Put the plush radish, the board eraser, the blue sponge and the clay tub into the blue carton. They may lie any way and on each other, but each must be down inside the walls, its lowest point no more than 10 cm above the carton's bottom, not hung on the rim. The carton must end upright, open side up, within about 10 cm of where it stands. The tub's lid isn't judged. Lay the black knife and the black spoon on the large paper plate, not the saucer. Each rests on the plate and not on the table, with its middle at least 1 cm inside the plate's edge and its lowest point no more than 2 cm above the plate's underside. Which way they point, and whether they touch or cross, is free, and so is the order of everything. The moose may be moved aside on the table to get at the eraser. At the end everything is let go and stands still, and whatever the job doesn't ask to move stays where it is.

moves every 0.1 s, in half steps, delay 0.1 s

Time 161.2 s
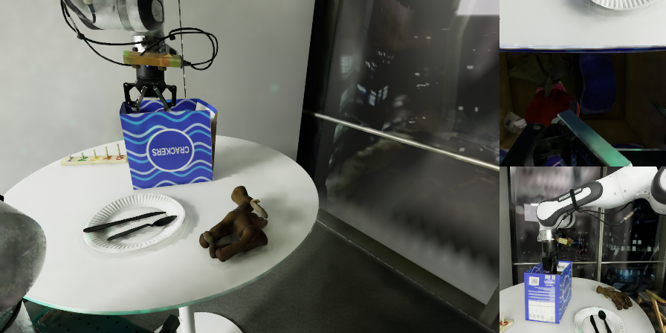C526 R431559443497599490405494468070e430474332

R508376453515496496517
R508402455511496496517
R507446463503496499515
R504478473497498501506
R503498479495498502500
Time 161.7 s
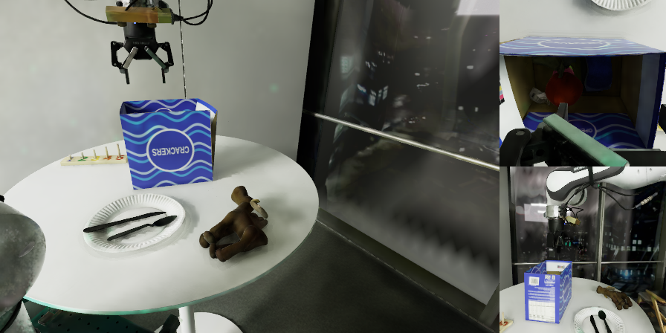C526 R432536439501600503405501468087e427468318

R503506484495496502500
R503504486495496502500
R502502487495496502500
R501500489
R499498493
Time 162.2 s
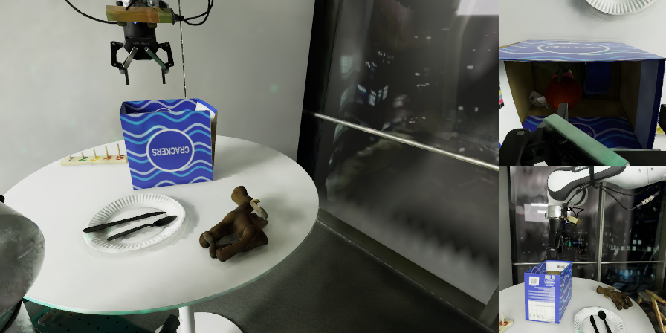C526 R432537438500600501405501467087e427467317

R497498496
R498496499
R500496500
R500496500
R501496503
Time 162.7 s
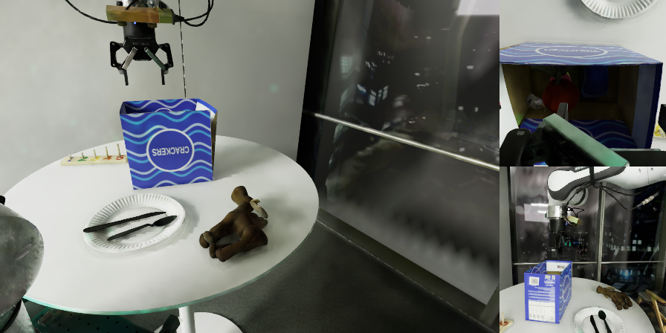C526 R432537437500600500406500467087e427467317

R501496503
hold
hold
hold
hold
hold
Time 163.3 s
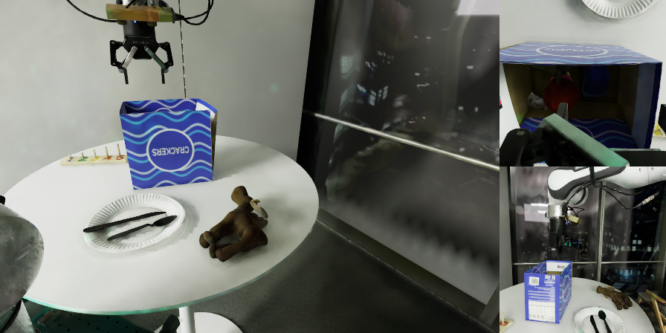C526 R432537437500600500406500467087e427467317

hold
hold
hold
hold
hold
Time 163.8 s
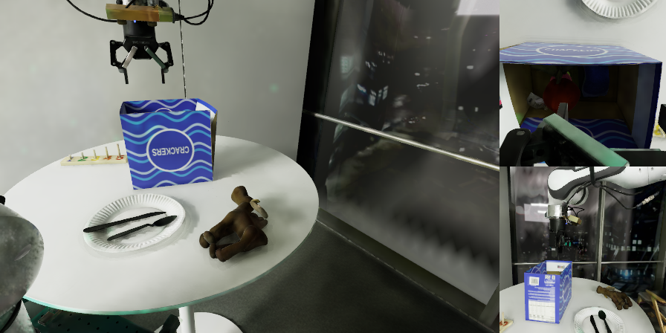C526 R432537437500600500406500467087e427467317

hold
hold
hold
hold
hold
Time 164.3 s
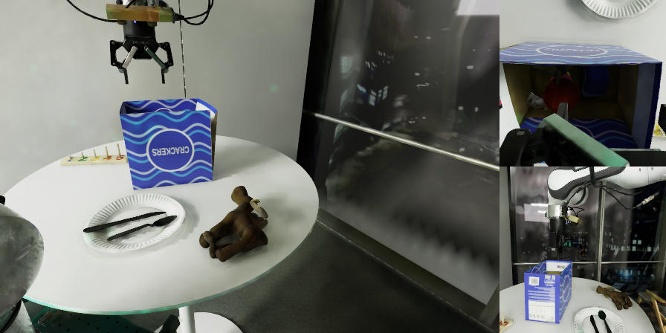C526 R432537437500600500406500467087e427467317

done
